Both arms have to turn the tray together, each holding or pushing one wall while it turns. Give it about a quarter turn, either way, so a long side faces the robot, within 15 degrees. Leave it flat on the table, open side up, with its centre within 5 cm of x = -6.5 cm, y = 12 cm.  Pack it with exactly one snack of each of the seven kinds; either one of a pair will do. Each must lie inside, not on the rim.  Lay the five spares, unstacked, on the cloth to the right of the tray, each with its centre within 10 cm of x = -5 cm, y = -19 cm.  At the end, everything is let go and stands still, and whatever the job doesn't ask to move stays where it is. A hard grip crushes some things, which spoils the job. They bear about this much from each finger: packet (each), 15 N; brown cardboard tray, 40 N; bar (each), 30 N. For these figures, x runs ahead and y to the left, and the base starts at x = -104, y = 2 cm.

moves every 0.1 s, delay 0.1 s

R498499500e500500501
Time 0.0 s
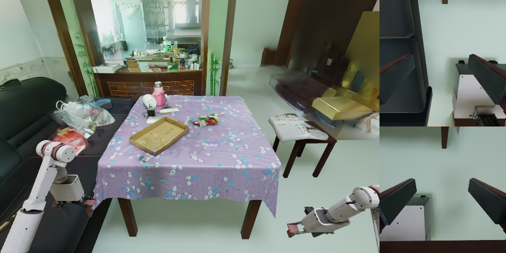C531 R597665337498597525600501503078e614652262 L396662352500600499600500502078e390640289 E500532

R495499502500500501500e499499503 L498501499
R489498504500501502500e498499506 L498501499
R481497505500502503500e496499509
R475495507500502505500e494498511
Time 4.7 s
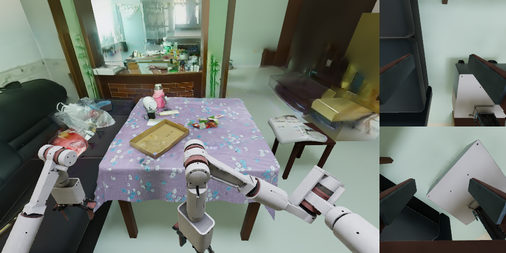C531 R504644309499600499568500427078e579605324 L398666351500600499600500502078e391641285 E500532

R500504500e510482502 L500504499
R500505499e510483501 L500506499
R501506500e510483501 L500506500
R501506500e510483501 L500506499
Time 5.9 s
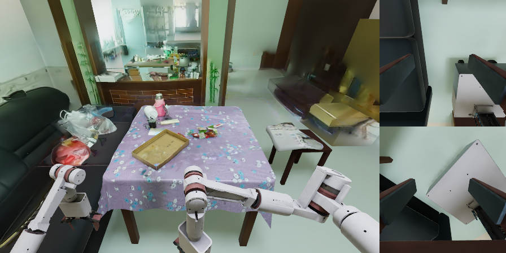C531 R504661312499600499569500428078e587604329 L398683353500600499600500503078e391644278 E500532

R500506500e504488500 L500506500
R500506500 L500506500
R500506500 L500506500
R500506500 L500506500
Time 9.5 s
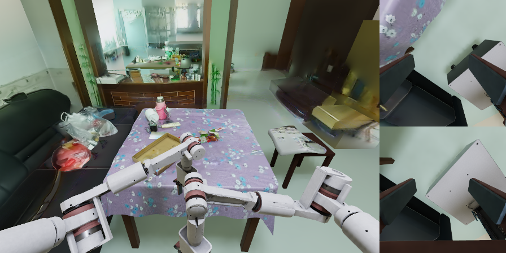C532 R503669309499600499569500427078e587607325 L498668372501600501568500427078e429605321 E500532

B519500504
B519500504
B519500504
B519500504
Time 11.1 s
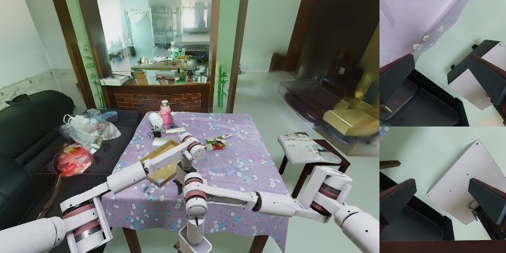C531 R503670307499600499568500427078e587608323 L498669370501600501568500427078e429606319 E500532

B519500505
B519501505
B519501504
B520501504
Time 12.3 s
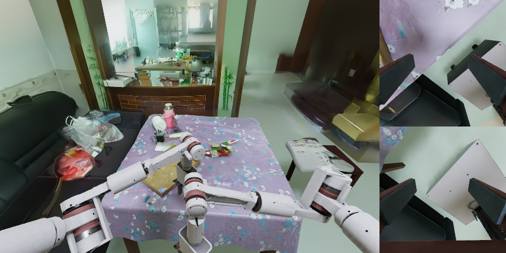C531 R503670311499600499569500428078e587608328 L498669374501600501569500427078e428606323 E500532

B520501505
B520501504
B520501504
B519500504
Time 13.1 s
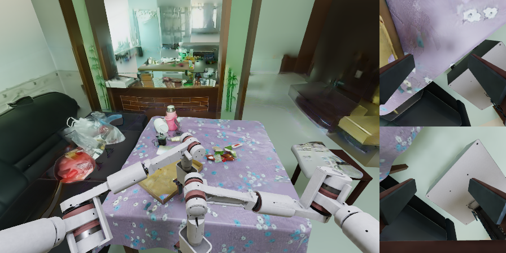C531 R502668309499600499569500428078e586606326 L497667372501600501569500427078e427604320 E500532

B520501504
B520501504
B520501505
B520501505
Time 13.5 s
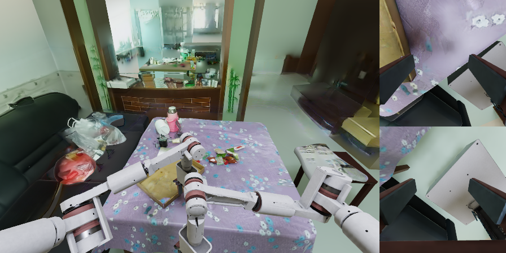C532 R502671308499600499569500428078e586609325 L497670371501600501568500427078e428607320 E500532

B519501504
B519500504
B519500504
B519500504
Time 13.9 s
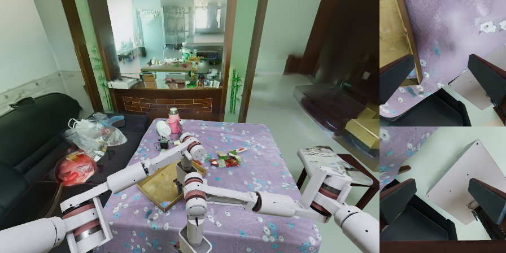C531 R503671313499600499569500427078e587609329 L498670376501600501568500427078e428607325 E500532

B520501504
B520501505
B520501505
B520501504
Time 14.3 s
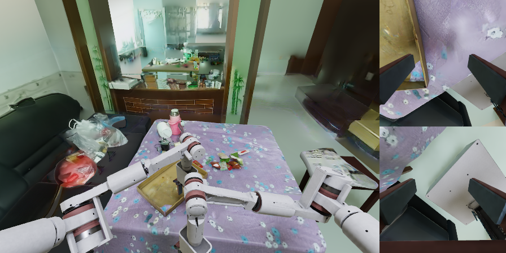C531 R504670310499600499569500428078e588608327 L498669373501600501569500427078e429606322 E500532

B520501504
B519500504
B519500504
B519500505
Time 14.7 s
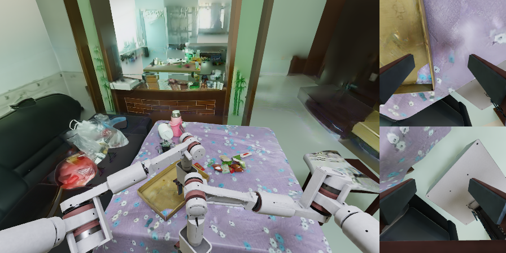C531 R502671309499600499569500428078e585609325 L496670372501600501568500427078e427607320 E500532

B519501505
B520501505
B520501504
B520501504
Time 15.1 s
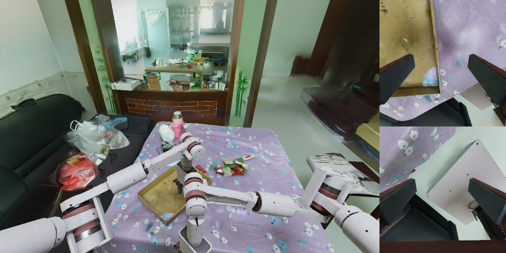C532 R508669308499600499569500428078e592608325 L502669371501600501569500428078e433606319 E500532

B520501504
B520500504
B519500504
B519500505
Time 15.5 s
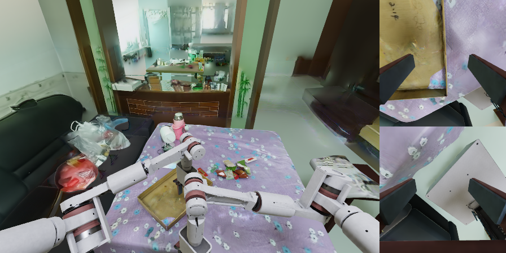C531 R504670312499600499569500427078e588608329 L499670375501600501568500427078e430606324 E500532

B519501505
B520501505
B520501504
B520501504
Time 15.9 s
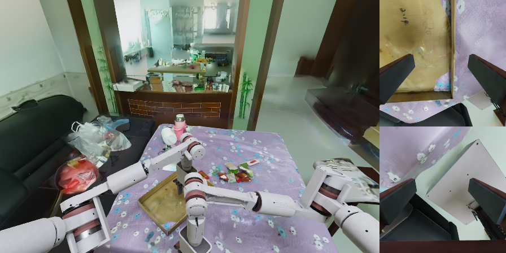C532 R504670309499600499569500428078e588608326 L498669372501600501569500428078e430606320 E500532

B520500504
B519500504
B519500505
B519501505
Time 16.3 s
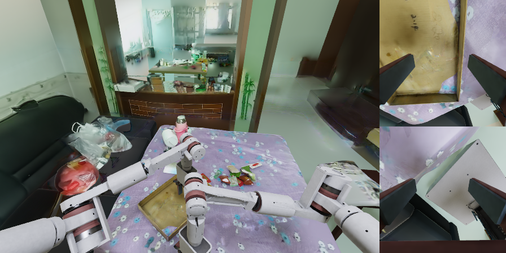C532 R505672309499600499570500428078e588610326 L499671372501600501569500428078e430608320 E500532

B520501504
B520501504
B520501504
B520500505
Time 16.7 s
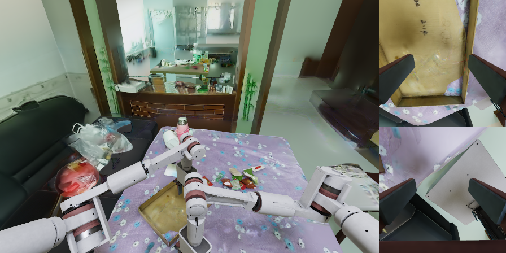C532 R505671311499600499569500427078e589609327 L500670374501600501568500427078e431607323 E500532

B520500504
B519500505
B519501504
B519501504
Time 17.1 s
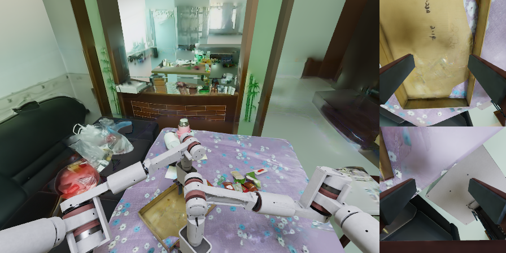C531 R504669310499600499568500427078e588608326 L499669373501600501568500426078e430606323 E500532

B520501504
B520501504
B520501505
B520500505
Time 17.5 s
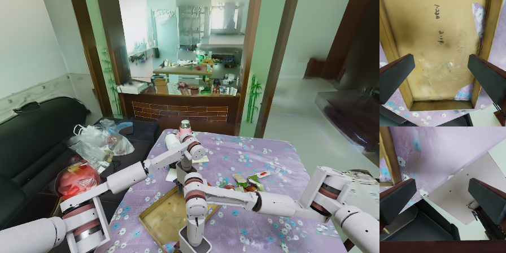C531 R507670307499600499569500428078e591608324 L502669370501600501569500427078e433606318 E500532

B519500505
B519500505
B519501504
B520501504
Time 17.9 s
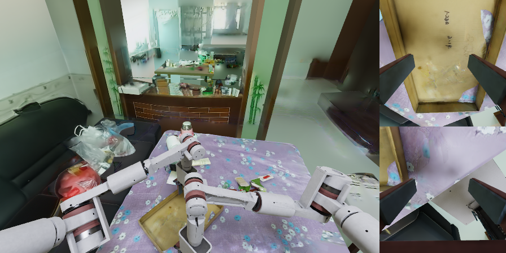C532 R503671311499600499569500428078e587609327 L498670374501600501568500427078e429607322 E500532

B520501504
B520501504
B520500504
B520500505
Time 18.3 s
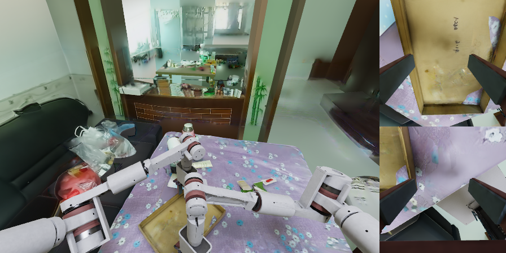C532 R499674309499600499569500428078e583612326 L494673372501600501568500427078e425610321 E500532

B520500505
B520501504
B519501504
B519501504
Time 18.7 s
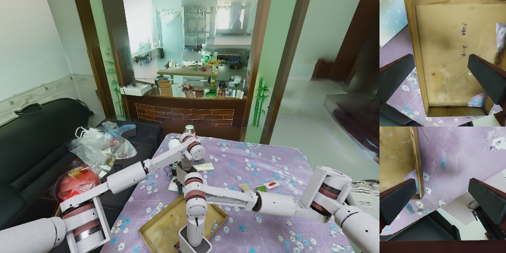C532 R503670310499600499569500428078e587608327 L497669373501600501569500428078e429606321 E500532

B519500504
B519500505
B520500505
B520501504
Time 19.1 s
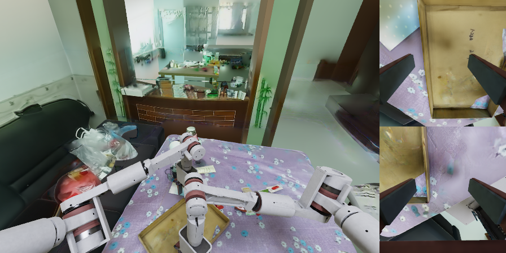C532 R504673309499600499568500427078e589611325 L500672372501600501568500426078e430609322 E500532

B520501504
B520501504
B520501504
B519500505
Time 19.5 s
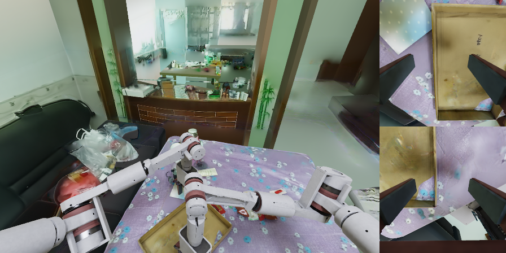C531 R504671311499600499569500428078e588610328 L499671374501600501569500427078e430607323 E500532

B519500505
B519500504
B515501503
B510501502
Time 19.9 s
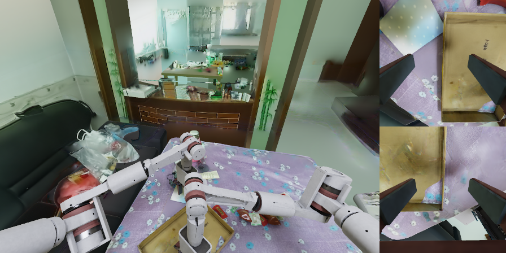C532 R505672313499600499569500427078e589610329 L500671376501600501568500427078e431608324 E500532

B505501501
hold
hold
hold
E500627
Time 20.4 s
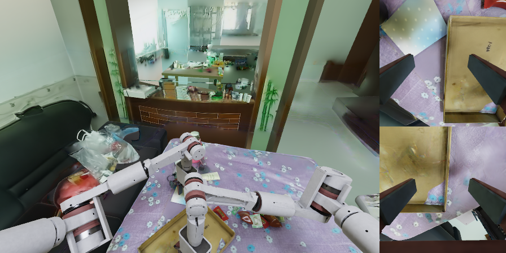C531 R502669309499600499569500427078e586607325 L497668372501600501568500427078e427605321 E500538

E500627
E500586
E500525
hold
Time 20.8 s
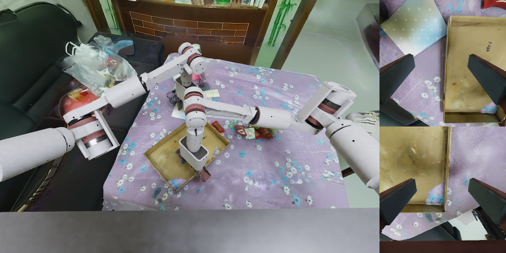C557 R504663306499600499568500427078e588601322 L499662369501600501568500427078e429599318 E500557

hold
R501503499500501500467 L501504499499501500468
R501507498500501500467 L502507498499501500468
R502508497500501499476e498522486 L502507498500500501476
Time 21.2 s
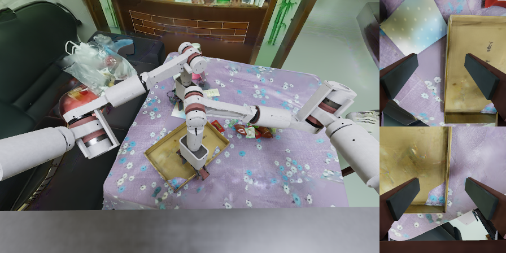C557 R504664307499600500568500426051e588603321 L499664369501600500568500426052e430599318 E500557

R502507497500500499495e497527483 L502506498500500501495
R500506495 L502506498
R501505497 L502506498e504507494
R502504498e499520485 L502505498e504507494
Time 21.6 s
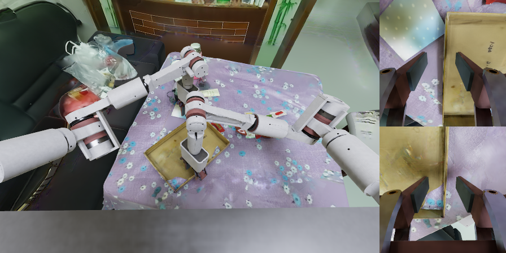C557 R505667306500600500568500426045e588609317 L500666368500600500568500426045e431600317 E500557

R501504499e497525481 L502504497
R498505496 L501504499
R499504498 L500504500
R500503499e497516486 L500503500
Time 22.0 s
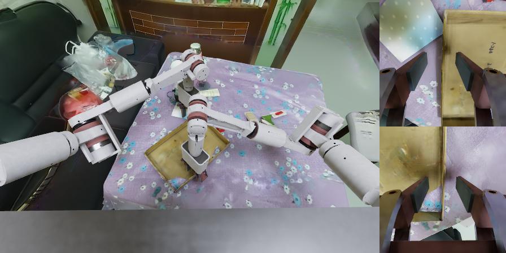C557 R505669305500600499568500426045e587616312 L500668368500600500568500426045e432602316 E500557

R500503499e495521481 L501503499
R499503496 L500503499
R500502499 L500502500
R500502500e496514485 L500502500
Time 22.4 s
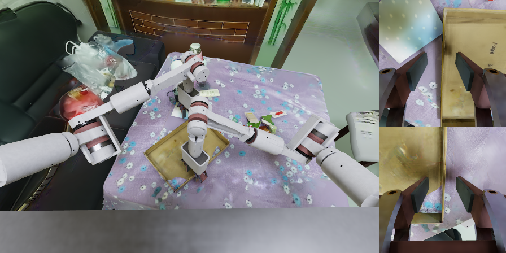C557 R505670305500600500568500426045e586622307 L500669368500600500568500426045e432602316 E500557

R500502500e494519480 L500502499
R498502496 L500502499
R499502498 L500502500
R500502499e496510487 L501502500e503504496
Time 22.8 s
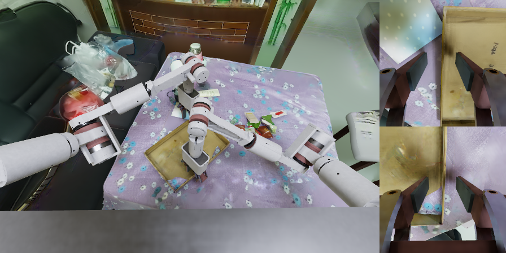C557 R506671305500600500568500426045e584626302 L500670367500600500568500426045e432603315 E500557

R500502500e495512485 L501502500e503505496
R499502497 L501502499
R500502499 L500502499
R500502500 L501502499
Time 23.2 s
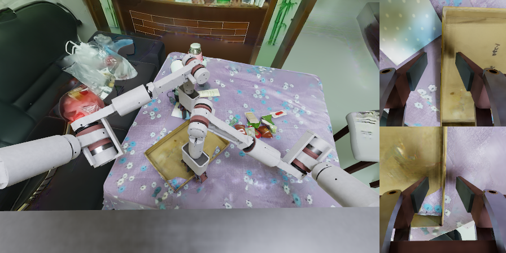C557 R506672305500600500568500426045e583629299 L501671367500600500568500426045e433604315 E500557

Re497506491
Re497506491
hold
hold
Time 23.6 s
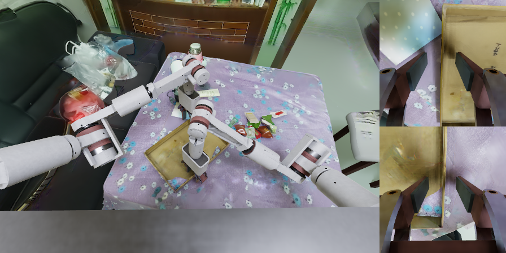C557 R506673305500600500567500426045e583631297 L501672367500600500568500426045e433604314 E500557

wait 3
R500500500500501500494 L500500500500500500494
R500500500500501500494 L500500500500500500494
R500499500500500500487 L500500500500500500487
R500499500500500500487 L499500500500500500487
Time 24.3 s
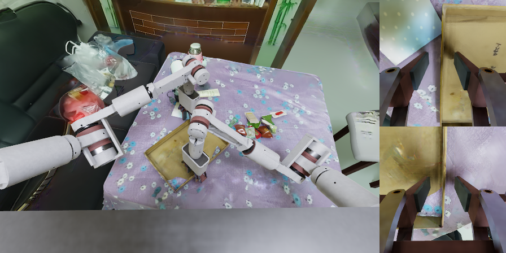C557 R506673305500600500567500426037e583631297 L501672367500600500568500426037e433604314 E500557

R500500500500500500487 L499499500500500500487
R500500500500500500487 L500499500500500500487
R500499500500500500487 L500500500500500500487
R500499500500500500487 L500500500500500500488
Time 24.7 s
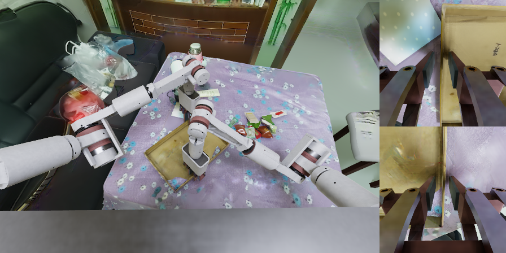C557 R506672305500600500567500426019e583631297 L501672367500600500568500426020e433604314 E500557

R500500500500500500490 L500499500500500500490
R500500500500500500492 L500499500500500500492
R500499500500500500495 L500500500500500500495
R500499500500500500495
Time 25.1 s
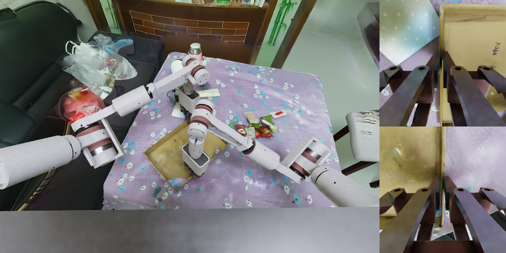C557 R506672305500600500567500426006e582631297 L501672367500600500567500426005e433604315 E500557

R500500500500500500495
R500488500500500500495 L500488500
R500476500500500500504 L500476500500500500504
R509476501501492501500 L493476499500492500500
R520482501501484501500 L486481497500484500500
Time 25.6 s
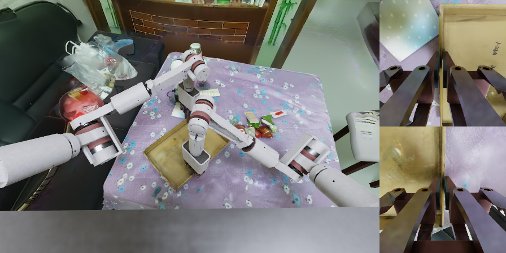C557 R507665305500600500570500429006e583629299 L499665366499600499570500428005e432604315 E500557

R525484504500481500500 L484484495500481499500
R524484505500482499500 L485484493500481499500
R523485507501482500500e516493508 L485485491500481500500
R522485508501482500500e517494506 L485485490501481500500e485505500
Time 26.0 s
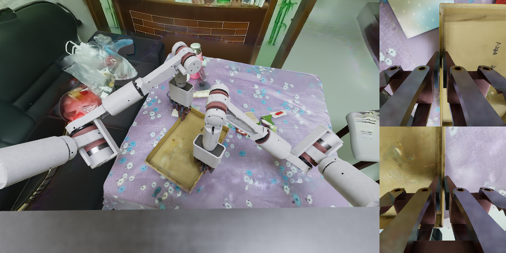C557 R517659307500600500587500452006e590625304 L492658363499600499587500452005e428607314 E500557

R521485508500482500500 L486485488500482500500e484505500
R520485509500482500500 L485485488500482500500
R520485511500482500500 L487486486500481499500
R520485512500482500500 L488486484500481499500
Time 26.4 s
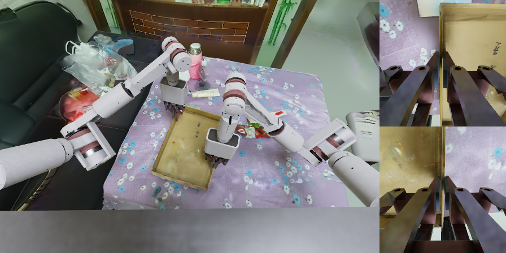C557 R525654309500600500596500474006e596622307 L487653358499600499596500474005e424609313 E500557

R518485513501482500500e512494504 L489486482500481500500e492507496
R517485513501482500500e509496502 L490486481500482500500e492505498
R515485512500482500500 L490486481500482500500
R515485514500482500500 L493486480500481500500
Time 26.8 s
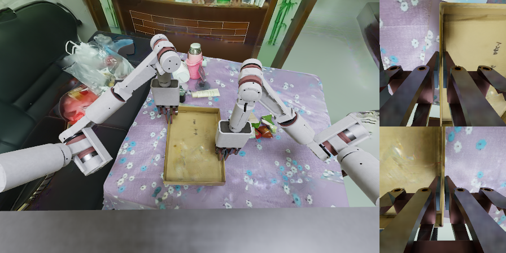C557 R532648314500600500600500502006e601618310 L482647351500600499600500502005e422613311 E500557

R513484515500482500500e508491506 L494485478500482500500
R513484515500482500500e504494503 L496484477501482499500e500505496
R508492512500485500500 L498493481500485499500e495504498
R505500510500489500500 L498501487500489500500
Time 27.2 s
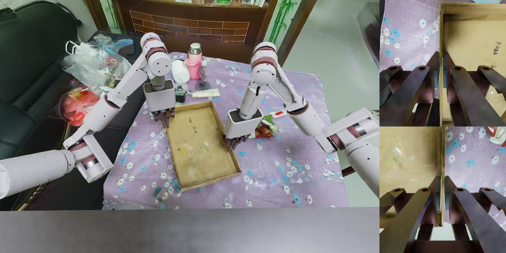C557 R537642320500600500596500529006e605614313 L479641342500600499596500529005e423617307 E500557

R505503509500490500500e503505495 L499503487500490500500
R505503507500492500500e499508493 L499503488500491500500
R503504505500492501500 L500504488500492500500e495505497
R503505507500491500500 L500505487500491500500e494504497
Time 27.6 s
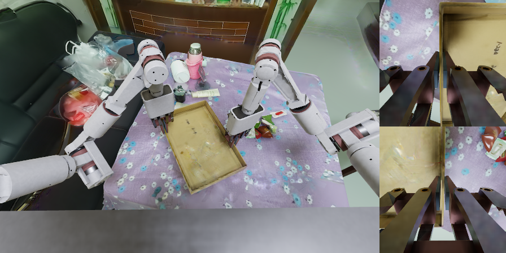C557 R539643324500600501591500542006e607615312 L479642337500600500590500543005e424620304 E500557

R503505508500491500500e501504496 L500505488500490500500
R504505508500491500500e499507494 L501505488500491500500
R502505506500492500500 L501506487500491500500
R502506507500492500500 L502507487500491500500
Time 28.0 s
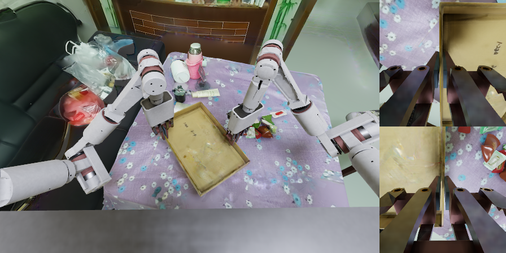C557 R541645328500600501583500556006e609616311 L479645331500600500583500556005e423624301 E500557

R502506507500491500500 L502507487500491500500e498506494
R502506507500491500500e499505495 L502506487500491500500e497505495
R501503505500495500500e494509494 L501503492500494500500
R500504503500495500500 L502504492500495500500
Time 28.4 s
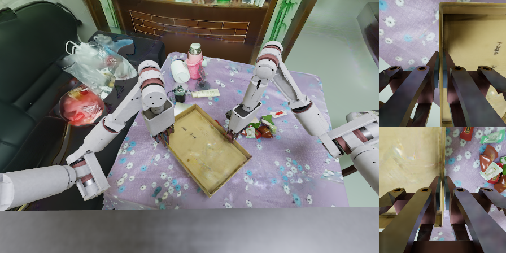C557 R541648330500600501576499565006e610616310 L480647327501600500576500565005e423626298 E500557

R500506506500493500500 L503506490500493500500
R501507507500492500500 L503507487500491500500
R501506506500492500500e498505496 L503507487500491500500
R501504505500494500500e495507495 L503505491500494499500
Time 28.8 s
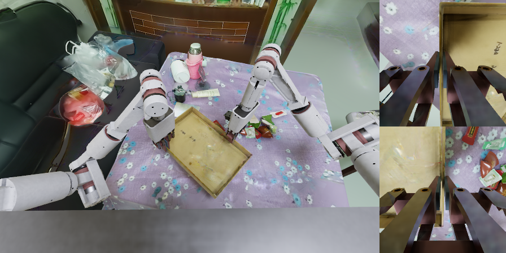C557 R542650333499600501569499573006e610617309 L481650322500600500569500573005e425629295 E500557

R499505503499494500500 L503505491500494499500e499504495
R500507505500493500500 L504506489500492500500e500504494
R500507506500493500500 L504508489499492500500
R500507506500492500500e497504497 L505508489499492500500
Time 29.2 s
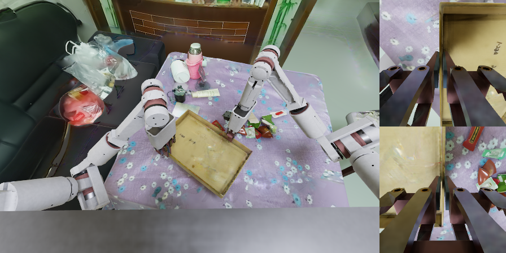C557 R541653335499600501561500579006e610619308 L482652318501600500561500579005e425632291 E500557

R500506505500493500500e495506495 L504506490500493500500
R498506504500494500500 L504506490500493500500
R498507505500493500500 L505507490500493500500
R498507505500493500500 L506507489500492500500
